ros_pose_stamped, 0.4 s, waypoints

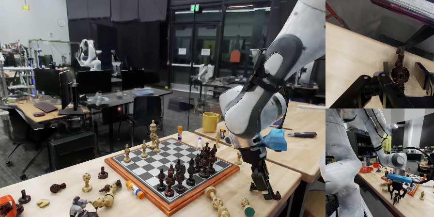R 238 -156 17, -43 -15 -89, -34 94 1, 39. Camera 58 465 412, 72 -65 -24, -67 -74 3
pose: {position: {x: 0.2381, y: -0.1559, z: 0.0165}, orientation: {x: 0.167, y: -0.957, z: 0.037, w: 0.233}}
gripper: {position: 0.0392}

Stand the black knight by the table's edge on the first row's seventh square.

pose: {position: {x: 0.2416, y: -0.1565, z: 0.0188}, orientation: {x: 0.166, y: -0.957, z: 0.039, w: 0.234}}
gripper: {position: 0.0000}
